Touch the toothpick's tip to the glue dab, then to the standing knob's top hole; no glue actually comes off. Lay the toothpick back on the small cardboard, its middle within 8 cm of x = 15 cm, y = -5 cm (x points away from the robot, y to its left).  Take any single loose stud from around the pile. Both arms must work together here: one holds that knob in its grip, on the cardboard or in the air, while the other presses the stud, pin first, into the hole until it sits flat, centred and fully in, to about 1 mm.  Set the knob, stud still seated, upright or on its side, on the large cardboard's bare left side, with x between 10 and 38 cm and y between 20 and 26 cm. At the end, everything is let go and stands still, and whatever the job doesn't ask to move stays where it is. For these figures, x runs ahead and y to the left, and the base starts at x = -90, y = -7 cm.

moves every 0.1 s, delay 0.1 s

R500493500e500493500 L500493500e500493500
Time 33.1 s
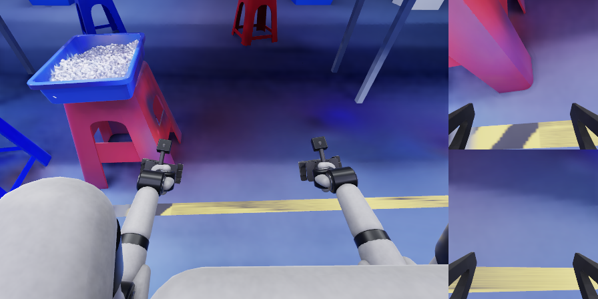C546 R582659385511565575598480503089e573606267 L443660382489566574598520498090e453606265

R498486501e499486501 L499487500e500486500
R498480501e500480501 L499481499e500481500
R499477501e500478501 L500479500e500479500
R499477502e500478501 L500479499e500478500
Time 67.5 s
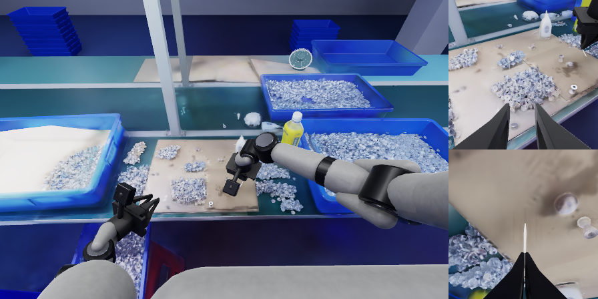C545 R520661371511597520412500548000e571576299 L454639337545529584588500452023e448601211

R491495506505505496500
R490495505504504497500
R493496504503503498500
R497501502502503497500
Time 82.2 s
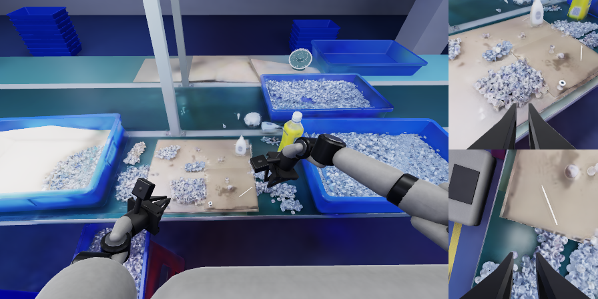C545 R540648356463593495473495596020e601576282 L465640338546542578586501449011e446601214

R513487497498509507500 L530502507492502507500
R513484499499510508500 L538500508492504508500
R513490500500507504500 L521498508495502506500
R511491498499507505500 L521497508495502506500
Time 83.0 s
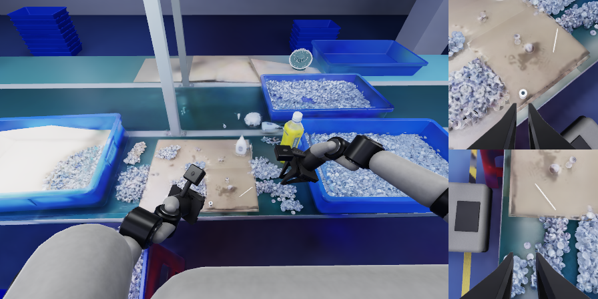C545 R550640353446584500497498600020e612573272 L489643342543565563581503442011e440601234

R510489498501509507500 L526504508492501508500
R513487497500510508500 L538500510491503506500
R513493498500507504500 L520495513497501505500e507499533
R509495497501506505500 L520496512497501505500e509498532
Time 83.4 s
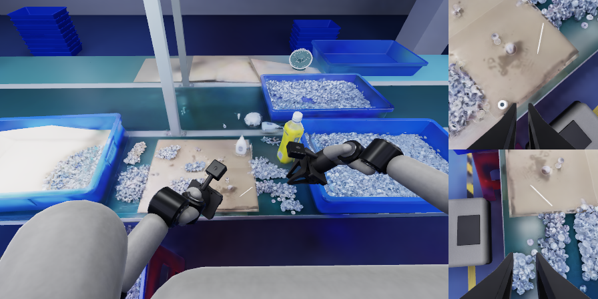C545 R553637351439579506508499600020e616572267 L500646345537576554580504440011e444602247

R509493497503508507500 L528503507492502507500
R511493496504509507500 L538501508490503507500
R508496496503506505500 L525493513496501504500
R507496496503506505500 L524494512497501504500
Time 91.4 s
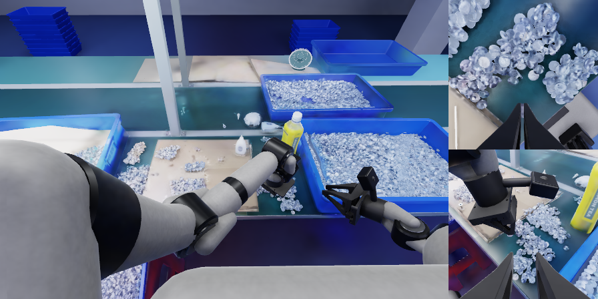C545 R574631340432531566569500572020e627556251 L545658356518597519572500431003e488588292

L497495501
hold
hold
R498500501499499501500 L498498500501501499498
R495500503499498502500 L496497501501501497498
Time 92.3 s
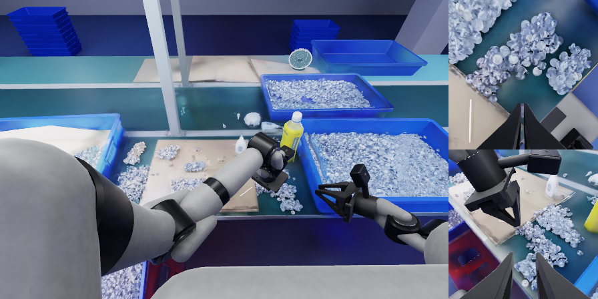C545 R567632342425531558563509577020e625563249 L543653357535591521569490429003e475591289

R478497517495492507500 L478492506501501482498
R476497516495492507500 L480491506501501482498
R476499514495492507500 L483490504501502481498
R476499514495491507500 L482490505501502481498
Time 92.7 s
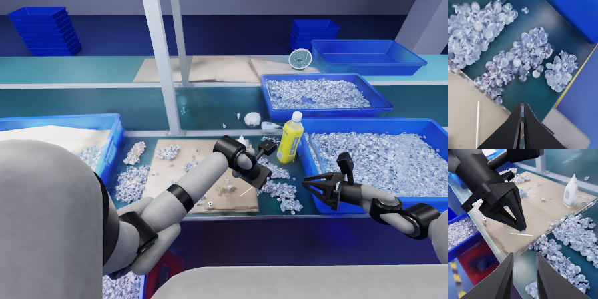C545 R558632348416527547553520582020e620573251 L536649360559578522562474426003e460592284

R477499515494491507500 L482490505501502481498
R476497516495491507500 L483490504501502481498
R476497515495491507500 L484489504501502481498
R475498514494491507500 L484489504501502480498
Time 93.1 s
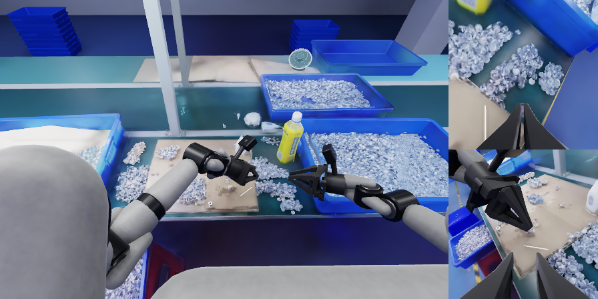C545 R549632354409522534540532586020e613581258 L529644362578559521551460424003e452593278

R475498514494491507500 L484490505501502480498
R475497514494491507500 L482493504500502481498
R475497514494491507500 L483492504500502481498
R475498514494491507500 L484490505501501481498
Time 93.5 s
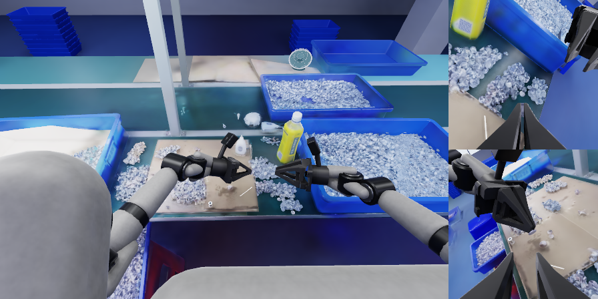C545 R540632359404516522527543586020e605586268 L523640363592534519535449421003e449594275

R475498513494490508500 L485490505501501481498
R474498513494490508500 L486490504501502480498
R474497513494491507500 L488487505501502479498
R473496513495491507500 L488486507501502480498
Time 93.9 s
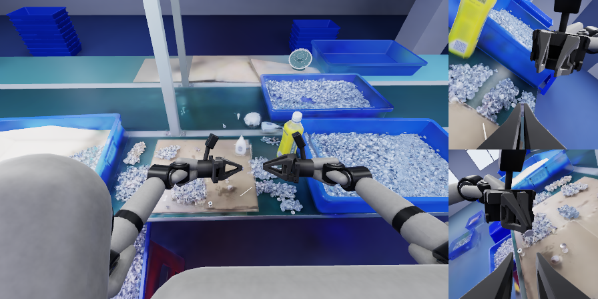C545 R531633364401508509512552585020e594588279 L516637365598508517519443420003e451595276

R474496511496492506500 L490487506502502482498
R477496508496494505500 L493487507502501485498
R485495506498496504500 L497488506502501490498
R489496504499498502500 L499490504502501494498
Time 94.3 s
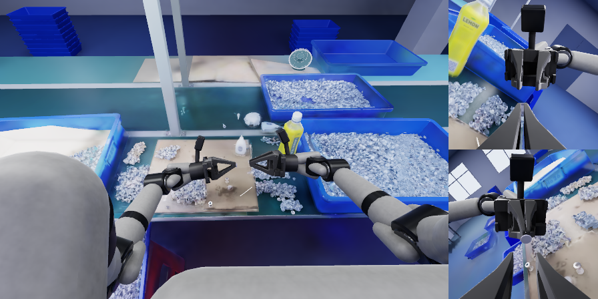C545 R521633367400502500501556583020e585587287 L512634366598488515506441419003e455596279

R490498502 L498492504502500495498
R492499501 L497494504501500496498
R494499500499499501500 L499495502
R495500500 L501495502
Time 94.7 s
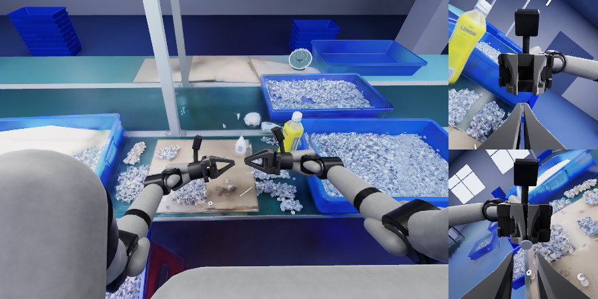C545 R519632367400500499499556583020e582587289 L511634367598484515503442419003e457595281

R494500500 L500495502
R493500500 L501495502e497494505
R494500500 L500495502e497494505
R496501500 L501497501
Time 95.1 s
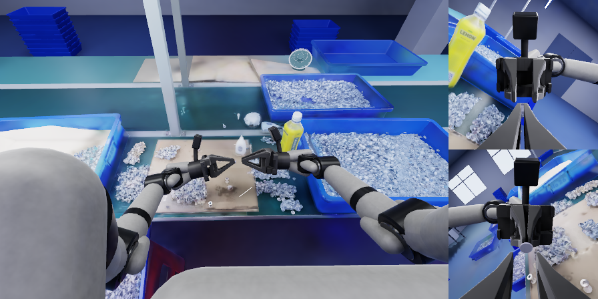C545 R516632367400500498498556583020e581587290 L512632367597482514502443418003e457594281

R497502499
R498502499
R498501499
hold
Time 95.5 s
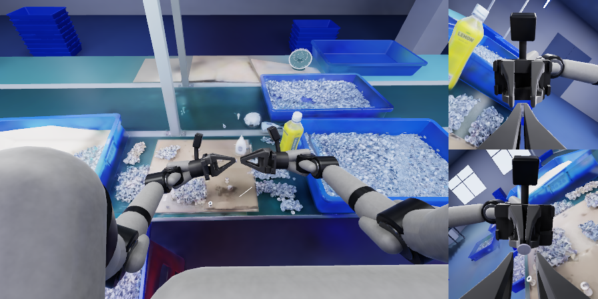C545 R516632368400500499499556583020e580587290 L512632367597482514502443418003e457594282

hold
hold
hold
hold
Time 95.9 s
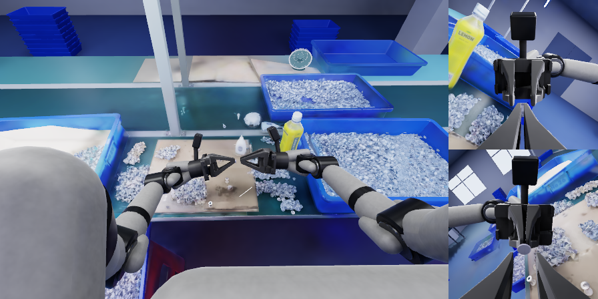C545 R516632367400500499499557582020e580587290 L512632367597483514502443418003e456594282

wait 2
R498500500
R496500499
R493499499
R493500498
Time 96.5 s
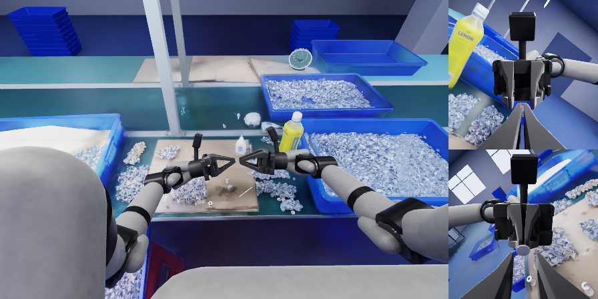C545 R515633367400501499499557582020e580587290 L512632367597483514502443418003e456594282

R493499499
R494498499
R495499500
R496499499
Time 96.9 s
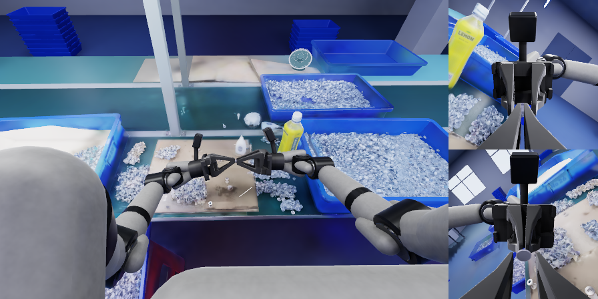C545 R512633367400500499499557582020e579588290 L512632367597483514502443418003e456594282

R497499500
hold
hold
hold
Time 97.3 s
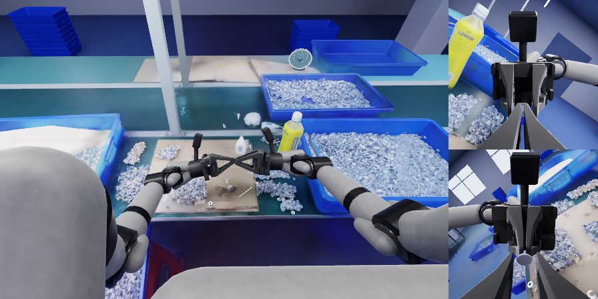C545 R511633367400500498499557582020e579588290 L512632367597483514502443418003e456594282

hold
R501499500500500500479
R501499500500500500479
R501500500500500500488
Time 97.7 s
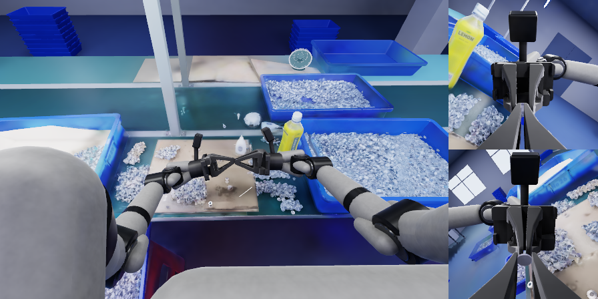C545 R511633367400500498499557582013e579588290 L512632367597483514502443418003e456594282

R500499500500500500488
R500499499500500500488
L500500500500500500514
L500500500500500500507
R499498500
R499498500
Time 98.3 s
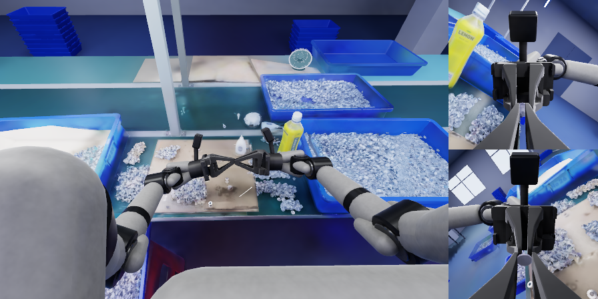C545 R511633367400500499499557582013e579588289 L512632367597483514502443418005e456594282

R499498500
L498499500
L495499500
R503498499 L491500499500499501500
R507498499 L487501498500498501500
R518498498 L484505495499493505516
R529499497 L484508493499488509516
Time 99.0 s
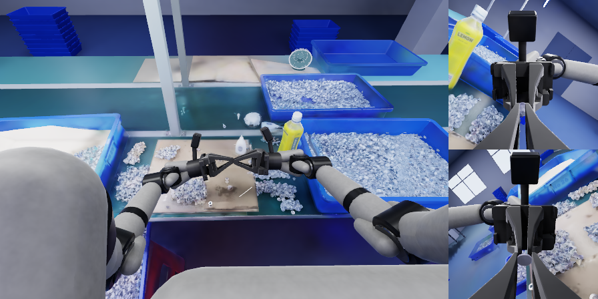C545 R512632366400500498499557582013e581588289 L508631368597485519508444418013e453595277

R536498496 L488511485498487512508
R536495496 L492514482497487512500
R538495495 L492514482497486512500
R538495495 L492513483498485512500
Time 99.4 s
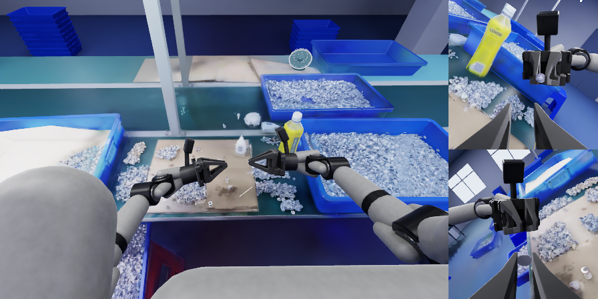C545 R526631365400501498499557582013e587587286 L504635364592502539534446423021e444598263

R538495495 L493512483498486512500
R537495495 L491511483498486512500e485499469
R534495496 L491511484498485512500
R530495496e514488498 L492510485498485512500
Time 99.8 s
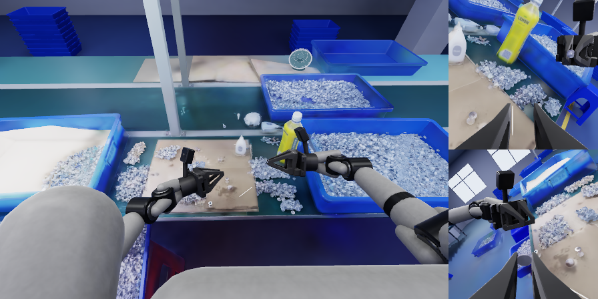C545 R540629363400501498499557582013e593585284 L500639359579518559559453434021e439599250

R521496497e510489500 L494510484499485512500
R516498499 L494510484499486513500
R509497501 L494510484498486512500
R505498501 L495510484498486512500
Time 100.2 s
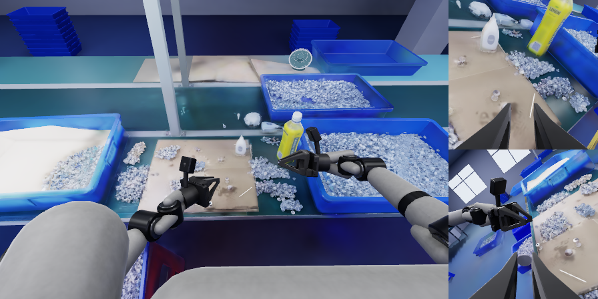C545 R545628362400501498499558582013e596582283 L496642355559531574580465451021e438600241

R503498501 L495510484499486512500
R503498501 L496510485499486512500
R503498501 L496509486498485512500
R503498501 L497507487499485512500
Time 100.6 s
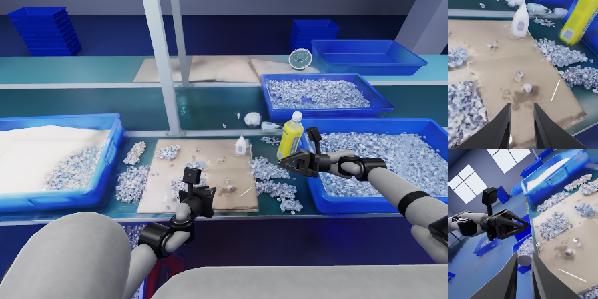C545 R545628362400501498499558582013e596582283 L493647349535542584594481471021e443603234

R503499501 L496506488499485511500e533516477
R502499501e502493504 L495508487499485511500e539517475
Re502493503 L496511490499486508500
L497514494499490507500
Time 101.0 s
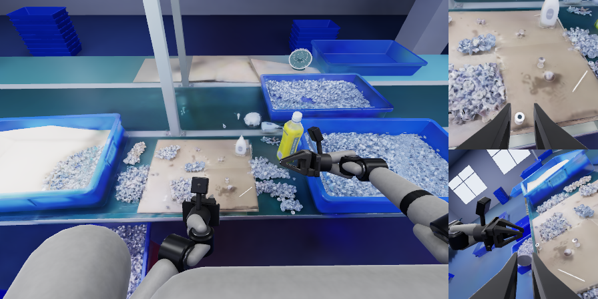C545 R545628362400501498498558582013e597581284 L491650345510546588599497490021e453607228

L501516498499495504500
L502516499e529507491
L501511501e527506491
L502508501
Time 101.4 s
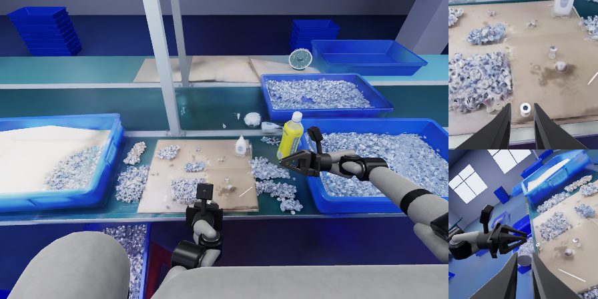C545 R546628362400500498499557582013e597581284 L491656345504546589600500495021e462610226

L500508501
L500505501e520502494
L500504502e525503492
L501507500
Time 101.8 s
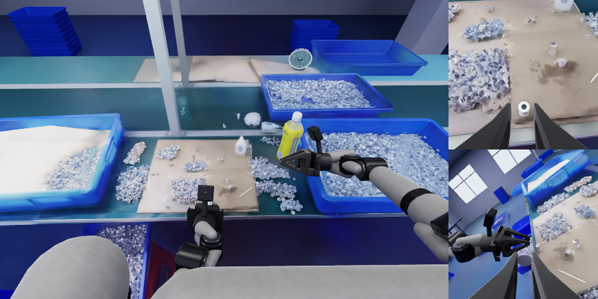C545 R546628362400500498499557582013e597580284 L492659345504546588600501495021e469611225

Re502494503 L501506500
Re502494503 L498504501e512500498
R501499501 Le512500497
R501498502
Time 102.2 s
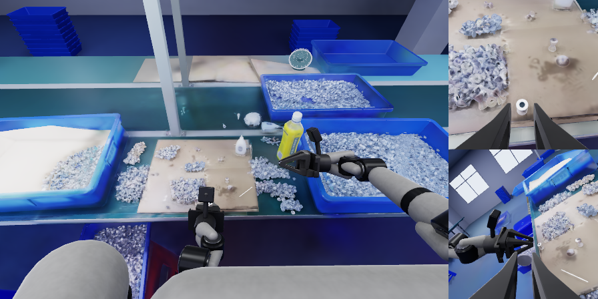C545 R545628362400500497498557582013e597580285 L492661346504547588600501495021e473612224

hold
hold
hold
hold
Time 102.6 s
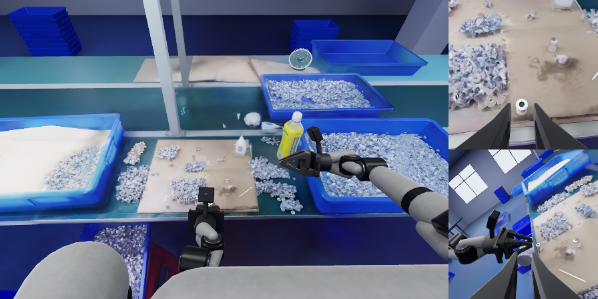C545 R546627362400500498499557582013e597580285 L492661346504547588600500495021e475612224

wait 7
L500500500
L500501501
L500504503e513500501
L501506505e516501502
L502508503
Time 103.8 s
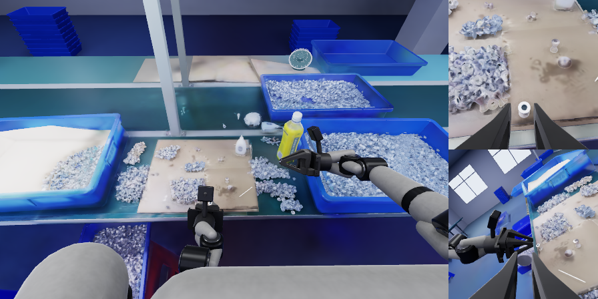C545 R546627362400500498499557582013e597579285 L491661347504547588600501495021e477612224

L502508502
L500506504
L500505506
L500504506e510500505
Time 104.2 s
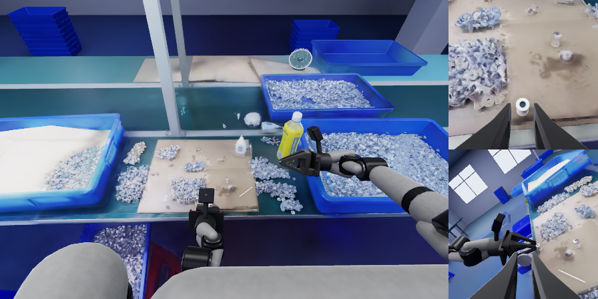C545 R546627362400500498499557582013e597579285 L492665348504547588600500495021e480613225

L500504505e510500504
L502503503
L502505501
L501503501
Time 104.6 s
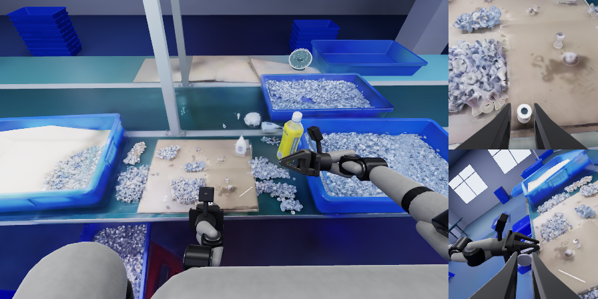C545 R546627362400500498499557582013e597579285 L492666349504547588600500495021e482613227

L501502502
L501501503
L500502503
L500502502
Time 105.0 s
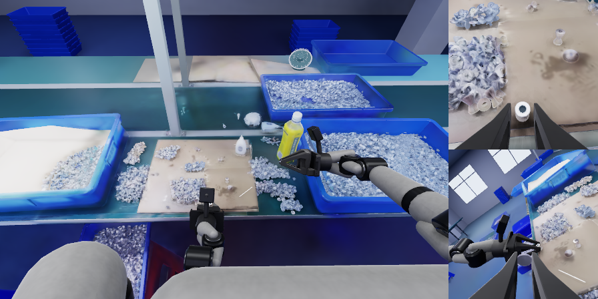C545 R546627362400500498499557582013e597579285 L492667349504547588600500495021e482613227

L500502502
L501502502
L500502503
L500500500
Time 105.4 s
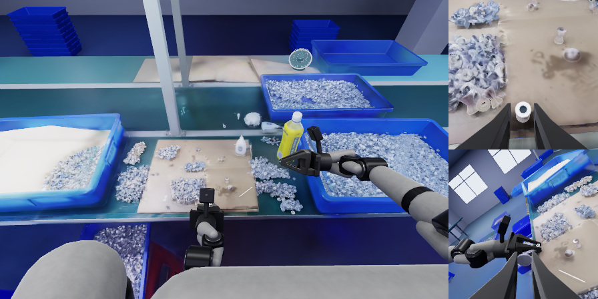C545 R546627362400500498499557582013e597579285 L492668350504547588600500495021e482613228

L500500500
hold
hold
L500500500500500500488
L500500500500500500488
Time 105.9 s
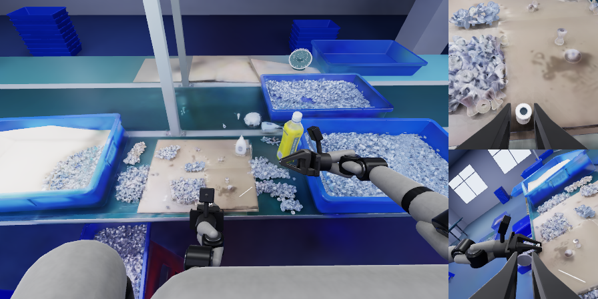C545 R546627362400500498499557582013e597579285 L492668350504547588600500495015e482613228

L501500500500500500494
hold
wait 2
L500498500496501501506
L500496500492502502500
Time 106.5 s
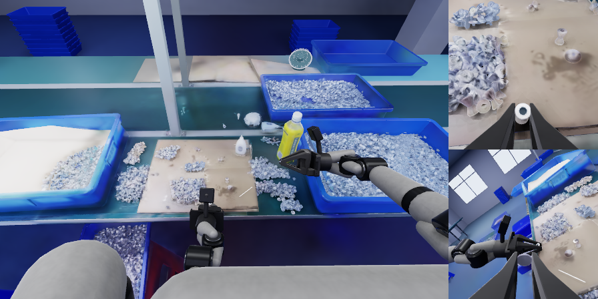C545 R546627362400500498499557582013e597579285 L492668350504548588600500495013e481613229

L501495502486504503500
L503494504483506504500
L505493508483507504500
L505493511483507504500
